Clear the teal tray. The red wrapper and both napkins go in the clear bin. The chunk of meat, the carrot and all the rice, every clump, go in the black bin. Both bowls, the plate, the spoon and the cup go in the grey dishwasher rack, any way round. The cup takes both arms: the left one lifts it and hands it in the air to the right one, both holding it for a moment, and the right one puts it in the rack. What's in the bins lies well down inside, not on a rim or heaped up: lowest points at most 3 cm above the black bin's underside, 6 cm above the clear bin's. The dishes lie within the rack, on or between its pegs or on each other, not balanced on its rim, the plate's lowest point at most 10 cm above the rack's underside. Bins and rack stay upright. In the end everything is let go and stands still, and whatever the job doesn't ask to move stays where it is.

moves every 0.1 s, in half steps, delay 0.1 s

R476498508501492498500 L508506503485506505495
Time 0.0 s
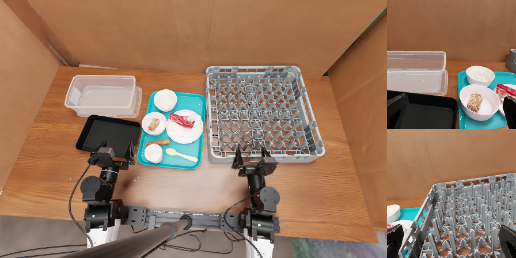C567 R555668299497502600599516503093 L432669306509504599600497491093

R452496514501484496500 L516512505472512510495
R434498521499478494500 L524504507464518515492
R434502524497480493500 L529474507472522517495
R434502521497482493500 L532468509475524520492
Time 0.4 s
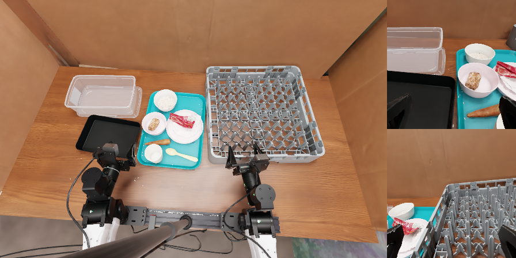C567 R544667302482500598597515518093 L433677307513530595599498487084

R435504519497482491500 L534472510472526520495
R434498516499482490500 L536474511472526520492
R432494515501480491500 L533472512473526518495
R427488512503478492500 L532474514473524518492
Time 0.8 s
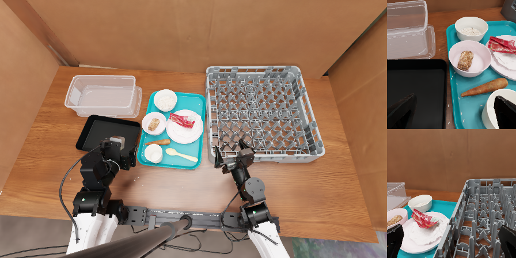C567 R531670304468504595594511531093 L438680307520554582597501475074

R423484511504478493500 L529474517473524518495
R421478510507476493500 L527476520473522518492
R421474510509476494500 L525476521475522520495
R420476505509476494500 L525478521473522518492
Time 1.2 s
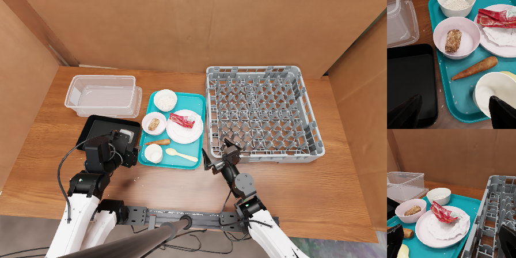C567 R518672304454507589589508545093 L442682307524574563593501464064

R415478502508474496500 L523478523473522518495
R415480499509474497500 L524480525475522517492
R414482496509474497500 L526478527475522517495
R413484493509474497500 L526482527473522516492
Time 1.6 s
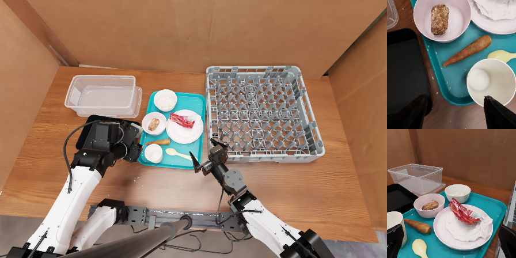C567 R505675303442510581581505558093 L446684307522589539589498454054

R412486492507472497500 L526486527473522516494
R415486492508474498500 L524490525474522514492
R419486492508474498500 L522490524475522512495
R441484495507482500500 L518488524486516510500
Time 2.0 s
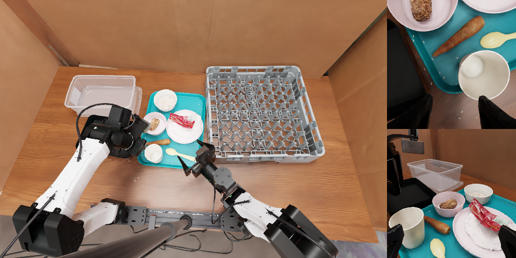C567 R493677301432512572573502568093 L449686307517597515584493446044

R460478500508488503500 L518492524490514508500
R470472502508492506500 L519498522488514507500
R476472503507494504500 L517508521492512504500
R479474503507496504500 L516512520501508503500
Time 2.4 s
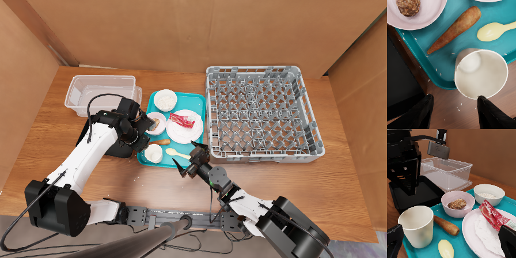C567 R490678300429512570570501571093 L451688309514599503581491442044

R481472504507496504500 L513508516504506501500
R482474505507496504500 L512510515506506499500
R484474506507496504500 L509514508
R484474506507498504500 L508520503
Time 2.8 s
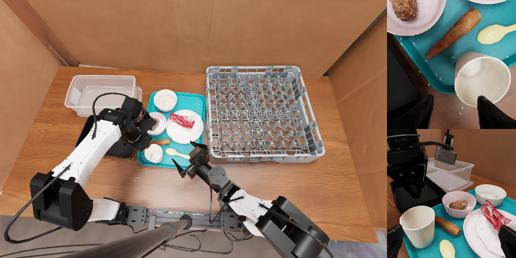C567 R490677300429511569570501572093 L451690310514599505581492441044

R487480506505498503500 L509520501
R492490502 L509518501
R496496502 L508516503
L506512502
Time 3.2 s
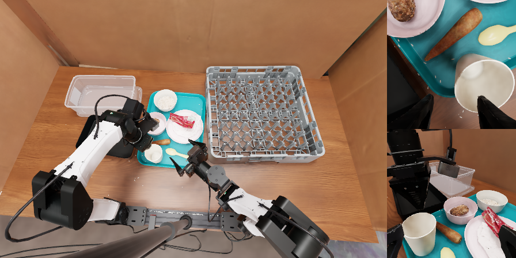C567 R488675300428509569569500572093 L452692310514599505580492441044

L506508502
L506506502
L506506502
L508506503
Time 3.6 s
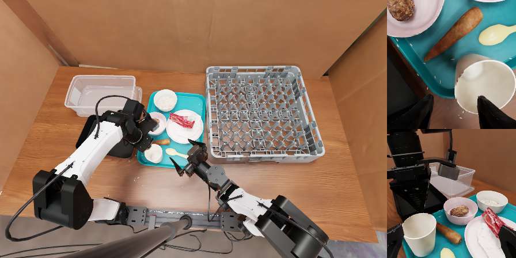C567 R488675301428509569569500572093 L452692310514599505580492441044

L504504501
hold
hold
hold
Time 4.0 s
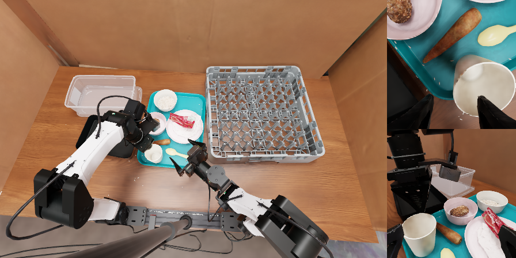C567 R488675301428509569569500572093 L452693310514599505579492440044

L499522497
L499544494
L498550489
L499544490
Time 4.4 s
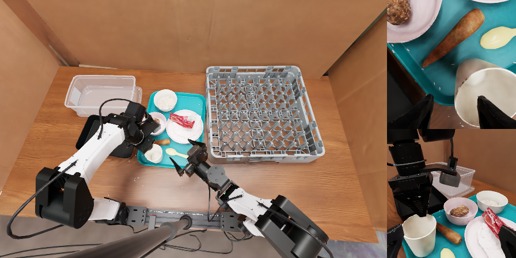C567 R488675301428509569569500572093 L452699310514599505579492440044

L501530496
L499524497
L499518497
L499512497
